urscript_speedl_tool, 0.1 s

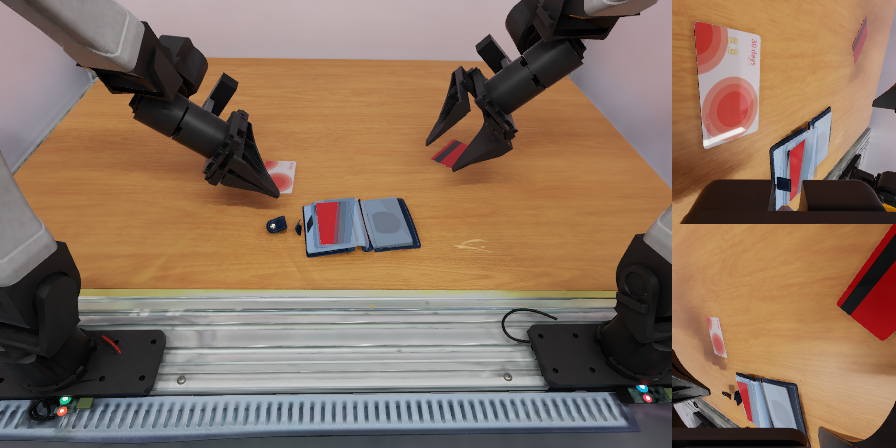R 169 339 482, -64 76 9, 75 65 -12, 59. L -83 370 425, 78 62 3, 62 -78 5, 0. Camera 425, 2 71 70, 100 -2 0

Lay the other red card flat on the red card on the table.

speedl(in_tool([-0.050, -0.055, 0.018, -0.38, -0.12, -0.10]), a=5) # right
rq_move(27) # right
speedl(in_tool([0.000, 0.000, 0.000, 0.00, 0.00, 0.00]), a=5) # left
rq_move(255) # left
